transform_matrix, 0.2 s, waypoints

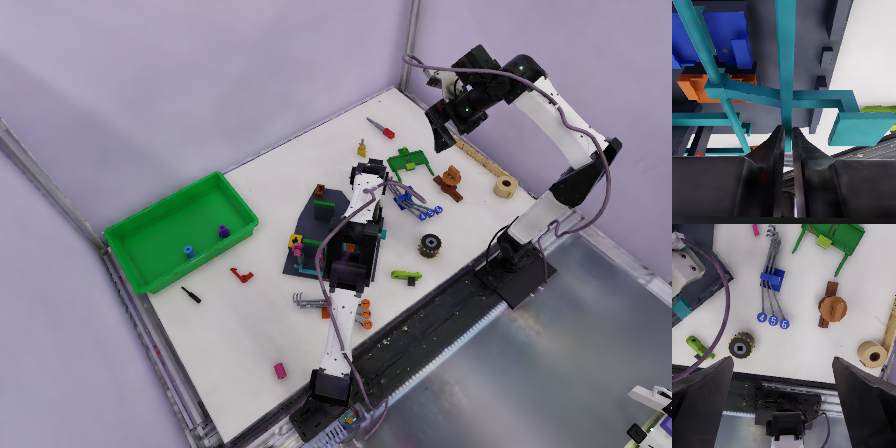R 275 -265 305, 50 7 -86, 11 -99 -1, 87. L 264 2 66, -1 1 -100, -73 -68 0, 8. Camera -167 411 1055, 45 -33 -83, -60 -80 0
right matrix: 0.858 0.113 0.501 0.275 0.091 -0.994 0.068 -0.265 0.506 -0.013 -0.863 0.305; gripper: 0.087
left matrix: 0.680 -0.733 -0.011 0.264 -0.733 -0.680 0.013 0.002 -0.017 -0.001 -1.000 0.066; gripper: 0.008

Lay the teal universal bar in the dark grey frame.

right matrix: 0.858 0.112 0.502 0.275 0.090 -0.994 0.068 -0.265 0.506 -0.013 -0.862 0.305
left matrix: 0.675 -0.738 -0.017 0.270 -0.738 -0.675 0.018 0.006 -0.024 0.000 -1.000 0.062; gripper: 0.000
